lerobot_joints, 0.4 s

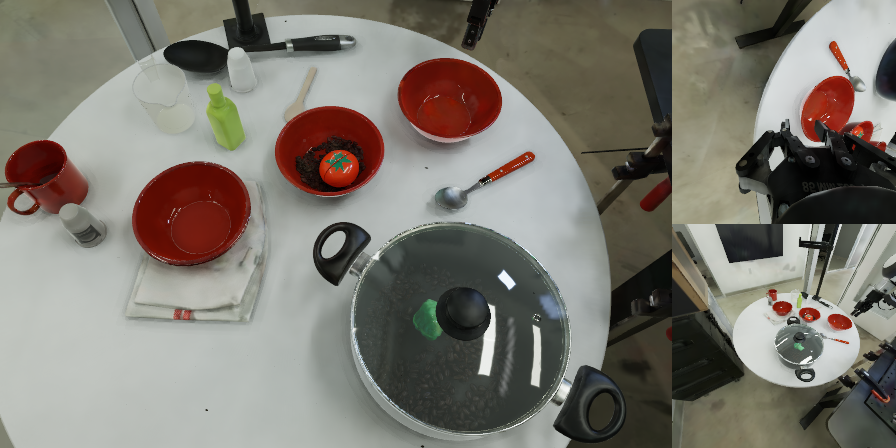R joints -74 48 26 -115 1 149 -33, 415 -342 88, 15 37 -91, 33 85 40, 49. Camera 580 302 667, 5 -46 -89, -100 -7 -2
{"j1.pos": -74.4, "j2.pos": 48.5, "j3.pos": 26.5, "j4.pos": -115.2, "j5.pos": 0.8, "j6.pos": 148.8, "j7.pos": -33.4, "grip.pos": 55}

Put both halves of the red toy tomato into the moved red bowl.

{"j1.pos": -67.0, "j2.pos": 40.1, "j3.pos": 26.5, "j4.pos": -121.6, "j5.pos": 1.9, "j6.pos": 152.8, "j7.pos": -16.7, "grip.pos": 82}
